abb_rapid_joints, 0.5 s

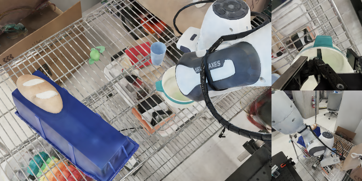R joints 12 37 -19 -120 20 155 -83, 575 -83 59, 2 -3 -100, -88 46 -3, 50. Camera 337 332 855, 38 -28 -88, -60 -80 0
MoveAbsJ [12.4,37.0,-18.6,-119.5,20.2,154.7,-83.4], vmax, fine, tool0;
g_MoveTo 50.3;

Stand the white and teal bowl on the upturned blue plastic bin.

MoveAbsJ [18.3,31.9,-20.5,-124.0,20.2,154.9,-79.5], vmax, fine, tool0;
g_MoveTo 50.0;
